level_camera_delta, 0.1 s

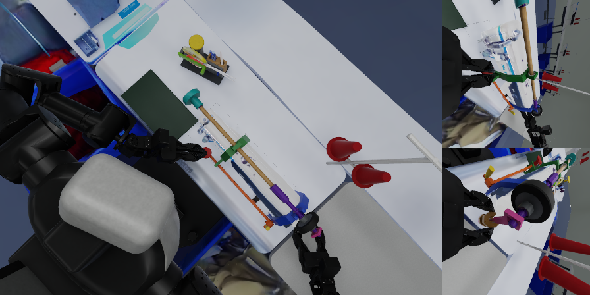R 299 979 -210, -1 69 72, 100 1 0, 45. L -62 939 43, 86 50 -7, 4 -22 -97, 0. Camera 1104, 0 100 7, 100 0 0

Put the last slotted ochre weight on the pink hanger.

R501506499500500500455 L500500500
